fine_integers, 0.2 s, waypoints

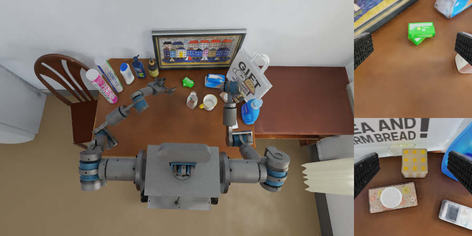R 545 -400 144, 27 -50 -82, -88 -48 0, 79. L 582 75 209, 55 -49 -67, -67 -74 -1, 91. Camera -37 13 1406, 30 1 -95, 2 -100 -1
54482,-40034,14425,23592,-13909,7366,7904,58205,7488,20939,24603,-9585,10977,9114

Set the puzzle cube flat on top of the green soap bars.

54453,-39886,11097,23061,-13787,8044,8016,58070,7215,20750,24644,-9583,10883,9340
